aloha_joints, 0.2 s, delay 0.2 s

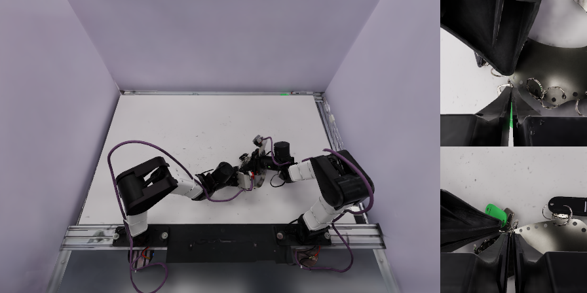R joints 15 98 27 34 -47 3, 278 -99 33, 34 85 -41, 71 -52 -48, 3. L joints -60 109 43 35 -5 38, 260 -66 28, 50 -69 -52, -81 -16 -57, 3. Camera -110 11 854, 52 -1 -86, -1 -100 0
[-1.039, 1.894, 0.750, 0.609, -0.081, 0.672, 0.04, 0.263, 1.704, 0.469, 0.593, -0.815, 0.059, 0.03]

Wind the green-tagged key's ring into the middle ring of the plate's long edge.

[-1.012, 1.864, 0.746, 0.613, -0.061, 0.402, 0.00, 0.263, 1.704, 0.469, 0.592, -0.815, 0.059, 0.00]
